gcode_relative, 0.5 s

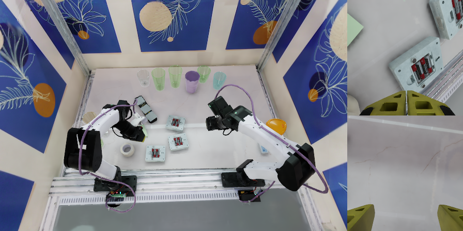R 239 -193 148, 42 1 -91, 12 -99 4, 60. L 192 178 86, -17 -51 -84, -35 -76 54, 0. Camera -203 24 971, 52 -1 -86, -3 -100 -1

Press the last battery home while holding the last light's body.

T1 G91 G1 X8.8 Y-28.4 Z4.2 A0.4 B1.1 C1.3 S60.1
T2 G91 G1 X0.3 Y0.0 Z-0.5 A-0.1 B-0.2 C0.1 S0.0
